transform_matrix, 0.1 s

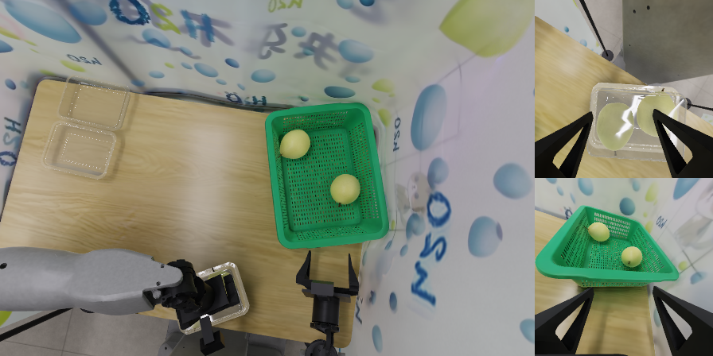R 364 -252 107, 93 -2 -36, 10 -95 29, 89. L 211 -5 95, -38 -25 -89, -53 85 -1, 90. Camera 428 -91 842, 14 2 -99, 15 -99 0
right matrix: 0.346 0.096 0.933 0.364 0.308 -0.951 -0.016 -0.252 0.886 0.293 -0.359 0.107; gripper: 0.089
left matrix: -0.756 -0.530 -0.384 0.211 -0.466 0.848 -0.253 -0.005 0.460 -0.013 -0.888 0.095; gripper: 0.090

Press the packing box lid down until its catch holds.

left matrix: -0.762 -0.536 -0.362 0.247 -0.483 0.844 -0.232 0.015 0.430 -0.002 -0.903 0.082
